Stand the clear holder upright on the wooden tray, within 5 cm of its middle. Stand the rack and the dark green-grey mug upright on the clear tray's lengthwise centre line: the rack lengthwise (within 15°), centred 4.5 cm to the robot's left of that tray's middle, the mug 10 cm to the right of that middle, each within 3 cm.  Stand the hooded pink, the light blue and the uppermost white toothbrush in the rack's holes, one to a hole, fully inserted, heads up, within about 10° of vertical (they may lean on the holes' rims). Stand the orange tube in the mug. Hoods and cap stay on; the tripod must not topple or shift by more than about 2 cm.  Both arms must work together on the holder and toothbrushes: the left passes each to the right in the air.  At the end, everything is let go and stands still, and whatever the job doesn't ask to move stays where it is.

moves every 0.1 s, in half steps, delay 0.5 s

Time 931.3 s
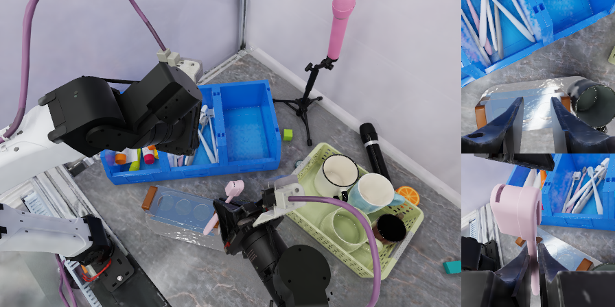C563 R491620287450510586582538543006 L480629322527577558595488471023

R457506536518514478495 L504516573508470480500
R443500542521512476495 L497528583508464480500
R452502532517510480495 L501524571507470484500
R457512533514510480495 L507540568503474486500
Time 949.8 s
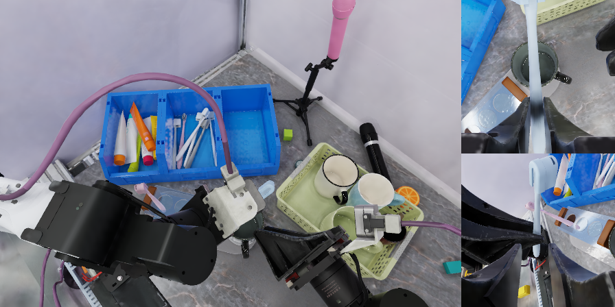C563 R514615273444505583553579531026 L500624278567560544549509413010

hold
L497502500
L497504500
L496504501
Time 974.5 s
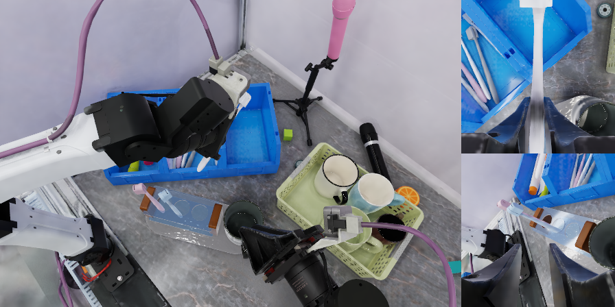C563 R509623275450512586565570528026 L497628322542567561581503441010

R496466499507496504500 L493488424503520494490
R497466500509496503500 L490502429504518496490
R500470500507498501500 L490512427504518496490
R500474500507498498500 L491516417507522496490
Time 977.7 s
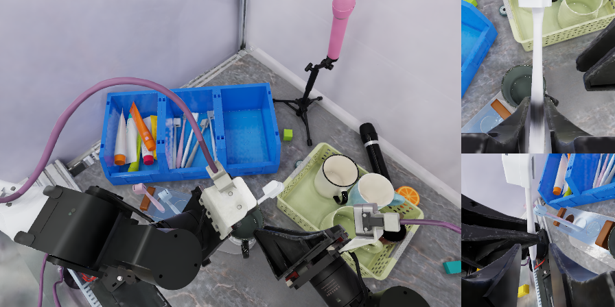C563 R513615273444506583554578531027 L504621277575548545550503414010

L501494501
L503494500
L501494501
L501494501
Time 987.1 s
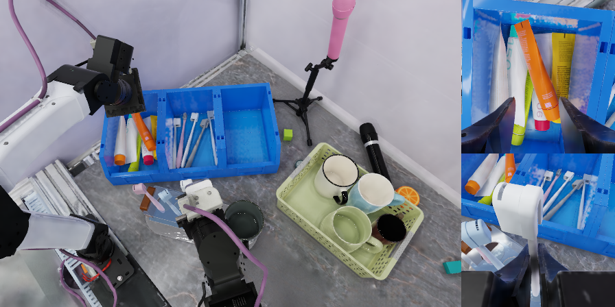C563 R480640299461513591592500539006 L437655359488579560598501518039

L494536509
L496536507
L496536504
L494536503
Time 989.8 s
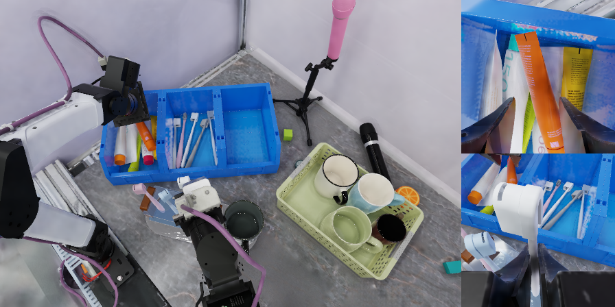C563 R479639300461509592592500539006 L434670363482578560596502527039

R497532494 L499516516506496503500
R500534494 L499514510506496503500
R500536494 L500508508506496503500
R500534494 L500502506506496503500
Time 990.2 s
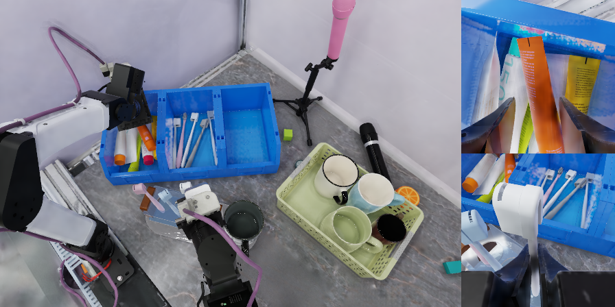C563 R479647300461511591592500539006 L434674364479577560595502531039

R498534493 L499498507506496503500
R497536492 L497498506
R500534492 L499500504
R501528493
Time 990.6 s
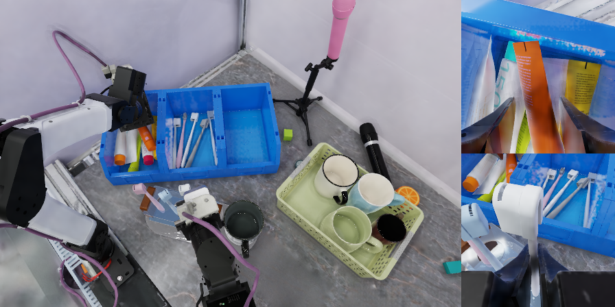C563 R478649300461510591592500539006 L434677365479576561595501531039

R506522494
R506520494
R504520493
R506522494
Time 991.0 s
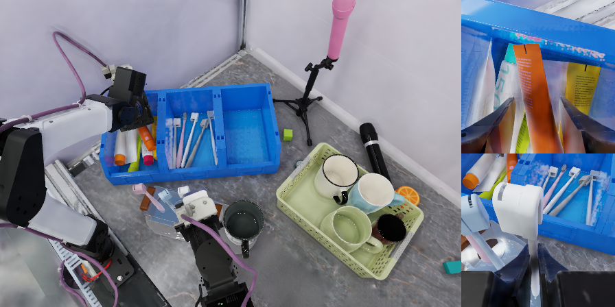C563 R477652300461510591592500540006 L434677366478575562595501532039

R504520496
R503512497
hold
R501496501
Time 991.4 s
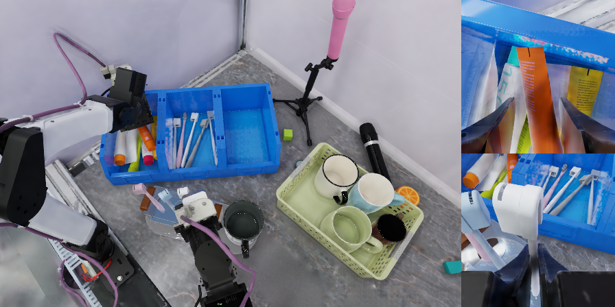C563 R477652299461509592592500539006 L433677366477574563594502533039

R501494501
hold
hold
hold
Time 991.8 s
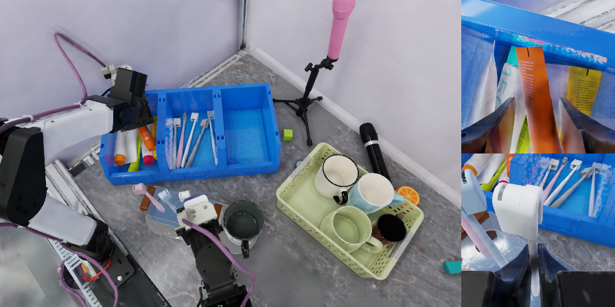C563 R477655299461510592592500539006 L433677366477574563594502533039

R496502499501498499495 L500500500499502499461
R491504497 L500500500499502499461
R487508496 L499500499497502500474
R483512495 L500500497499502501478
R486514495 L500500497499502501479
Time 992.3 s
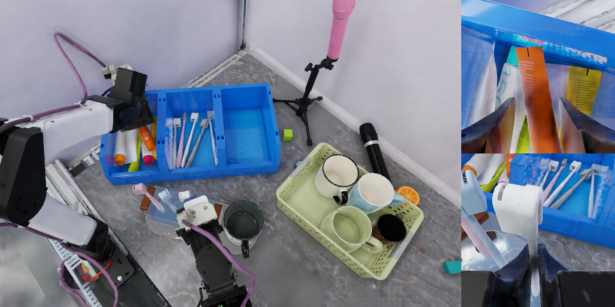C563 R478655299461510592592500539006 L433677366477574563594502533039

R490516496 L500500497499502501479
R494512497
R494512497
R494512497
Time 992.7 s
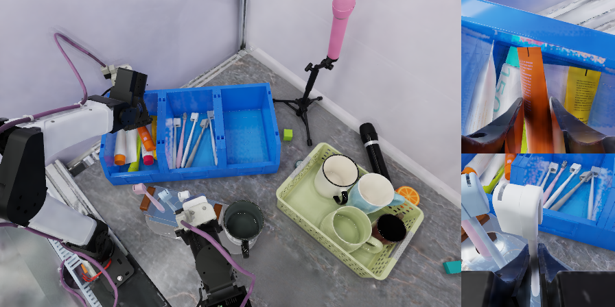C563 R477654299461508592592499540006 L433677366477574563594501533022

R494510497
R496510496
R496508496
R496504496
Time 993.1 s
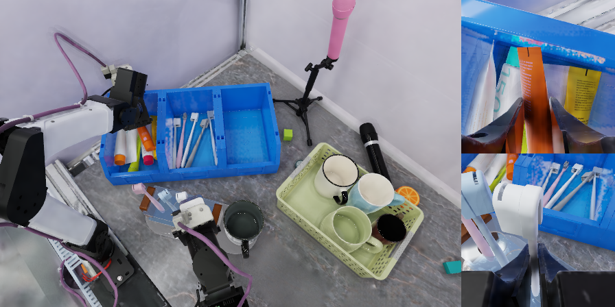C563 R476655299461508592592498539006 L433677366477574563594501533021

R496502499
R496502499
hold
R497502500500498500523
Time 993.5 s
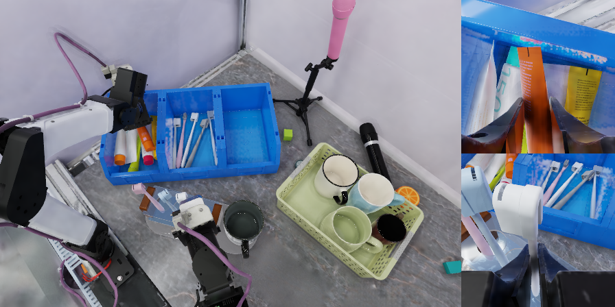C563 R476656298461509592592498539006 L433677366477574563594502533021

R500500500500498500523
R500500500500498500520
hold
hold
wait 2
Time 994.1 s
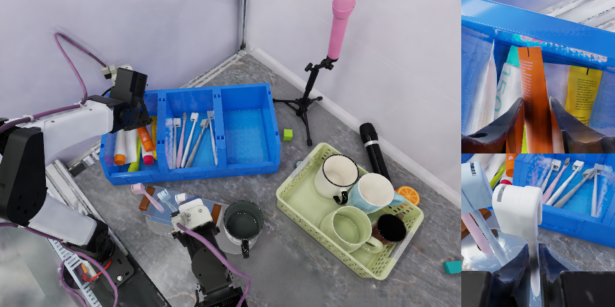C563 R476656298461509592592498539025 L433677366477574563594502533021

R504498501 L501476493
R504498501 L501454484
L502426480
L505398486
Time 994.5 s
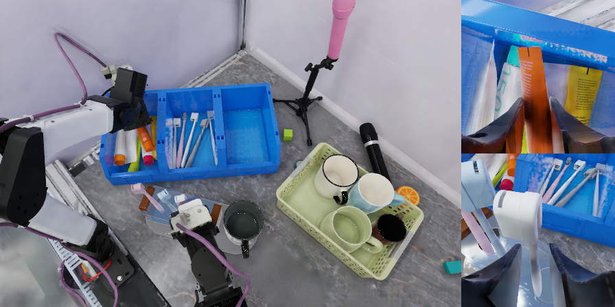C563 R475656298460509591592498540026 L433677366477574563594502533021

L508394500508498497490
R508496486 L507388504510498496490
R514494471 L503394500506496497490
R518492462 L501394496506496497490
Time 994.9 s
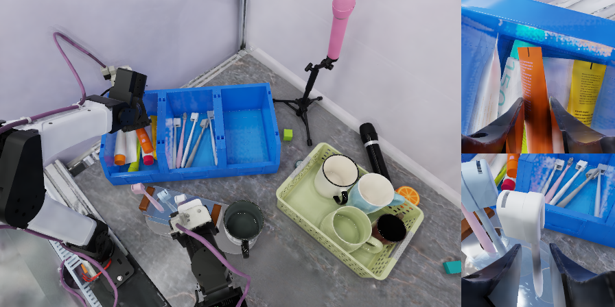C563 R475656298460509591591498541026 L433676363476576561595504532021

R520462456 L507388490507504496490
R522428457510502504500 L511388480508510494490
R522416460513502504500 L515394476508514494490
R519400469511502505500 L519408474510522493490
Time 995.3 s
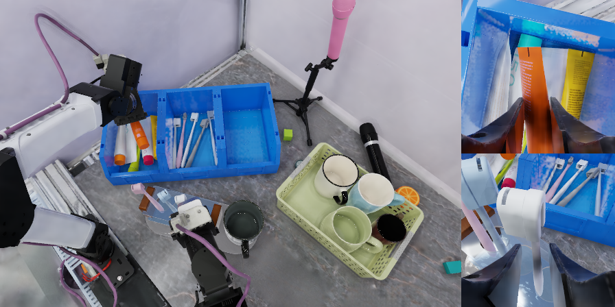C563 R475658297459511591591498541026 L433664361477576561595504531021

R518400476506502503500 L524426473508530491490
R517398477 L525438468508534491490
R515426484 L522448483508528491490
R520424483499500501500 L524452484511528491490
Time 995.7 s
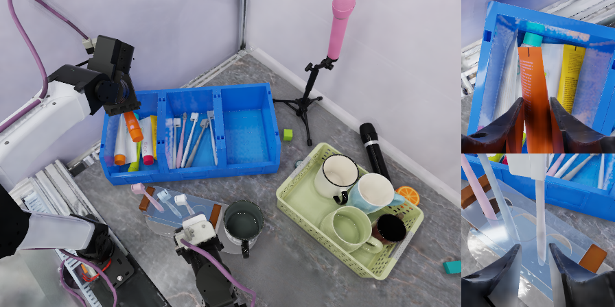C563 R478658289459513590591498541026 L434648358480576562596502528021

R525420483 L525454485511530491490
R531408477 L529452481511534488490
R542396465501496504500 L528452477511538488490
R550398454503492506500 L531454474511540488490
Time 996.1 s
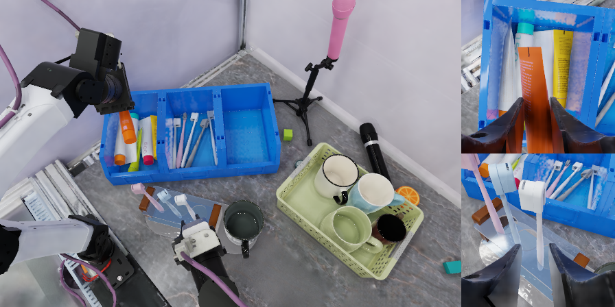C563 R479644285459509591591498541026 L436641352490576564599499515021

R558418445500490506500 L529456475511540488490
R540450458496492504500 L522466485510528490490
R536470451492488503500 L522466485508528491490
R537486447489486503500 L524466484508530491490
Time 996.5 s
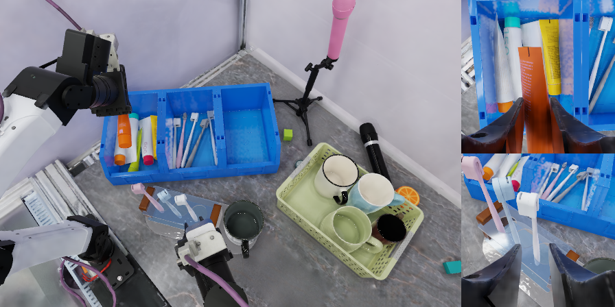C563 R482638282459510591591498542026 L439638349501576565600496503021

R554482438489486503500 L526462478510534490490
R541482446492490503500 L521460487513526490490
R536476443493486504500 L522456485514528488490
R534482441490484504500 L524454484513530487490
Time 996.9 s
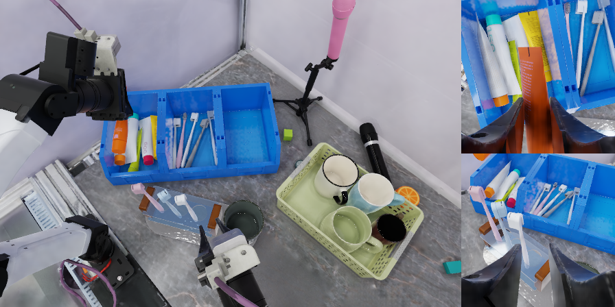C563 R491622276456504590590498544026 L442634343515574565599493485021

R550484434489484506500 L528452480513536487490
R539488446490488504500 L524456487511528488490
R530484440492484506500 L528450485514530488490
R530484440490482504500 L527446484515532487490
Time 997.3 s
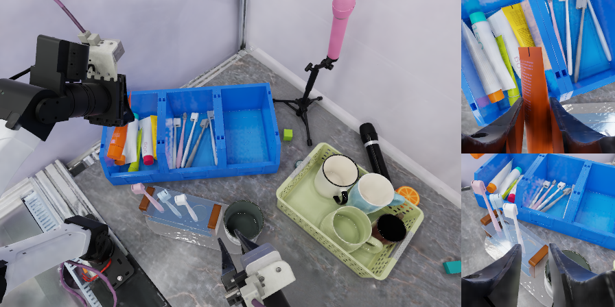C563 R499618270453504588588499547026 L444633339525574563596490474021

R547480434489482506500 L529442478514536486490
R534480447492486506500 L524446487515528487490
R526468442494484506500 L527446484515532487490
R526458439496482507500 L528448480514534486490
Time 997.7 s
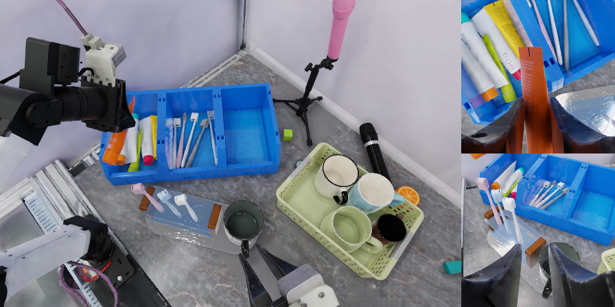C563 R507613263449503586586501551026 L446631335535573558591488461021

R541448431496482507500 L531444474514538486490
R529452444497486506500 L527448481514530486490
R501468459496484504500 L531446471514538486490
R481486473496486504500 L533442463514544483490
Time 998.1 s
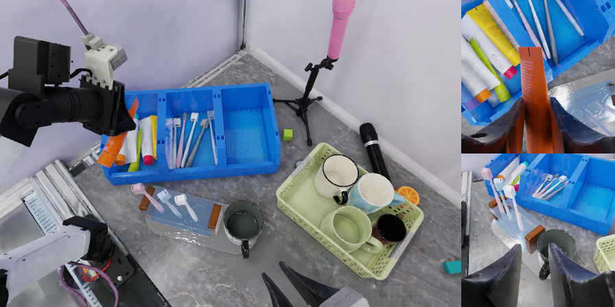C563 R515612256446505584584504554026 L448628331544571554585485450021

R484492482493490504500 L539436454515552481490
R490490487496494504500 L543434447514558480490
R493490490 L547438443512562479490
R494490492 L547440440511562480490
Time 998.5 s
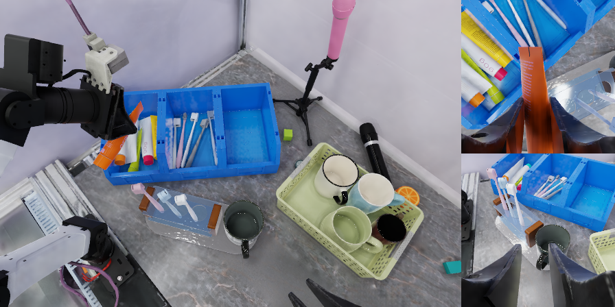C563 R523606249442503581582505558026 L451625327555569547576483437021

R497490494 L548446438510562479490
R499494496 L551448435510562479490
L558452431508564477490
L562454427507564479490
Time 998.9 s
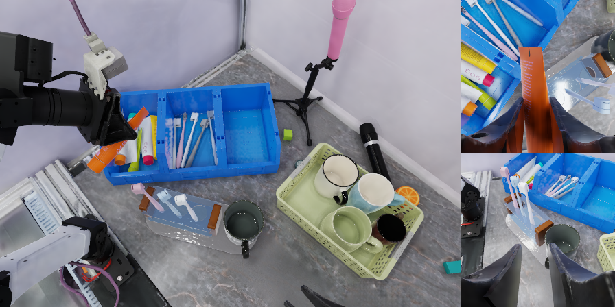C563 R522606248439503579579506561026 L454620321566565537561482423021

L567456425507564479490
L568458427505560477490
L574464427507558476490
L578470431505554477490
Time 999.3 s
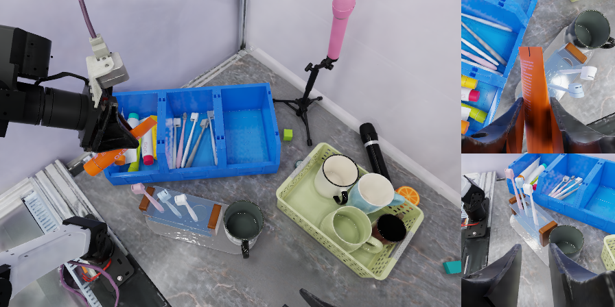C563 R521605247438503578578508562026 L459614311578560517534482408021

L564472454505540477490
L566478458501536479490
L570480456500536480490
L564482462500532480490
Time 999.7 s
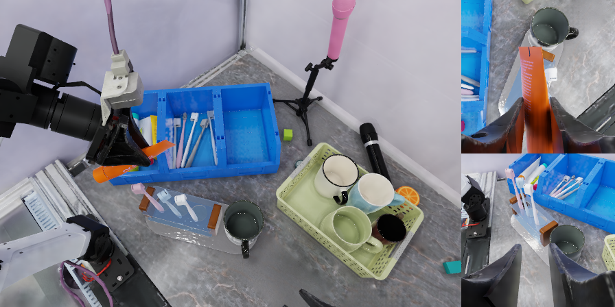C563 R521605247438503578578508562026 L468612300582556493504482402021

L570482456498536482490
L573484456498536482490
L567484462500532483490
L571486452498536482490
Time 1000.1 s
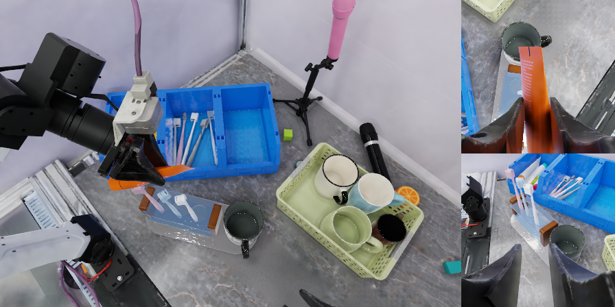C563 R521605247438503578578508562026 L475611292582553479484486402021

L573484451498538482490
L564484459498532482490
L570484451497538483490
L573476448498540479490
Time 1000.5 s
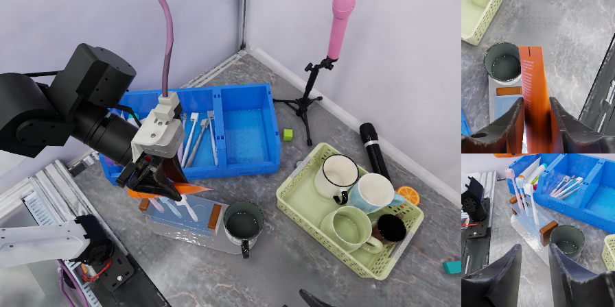C563 R521605247438503578578508562026 L483611284578550464465488407021

L564472454498536479490
L567466448501540476490
L561460454501538473490
L561458451501538473490
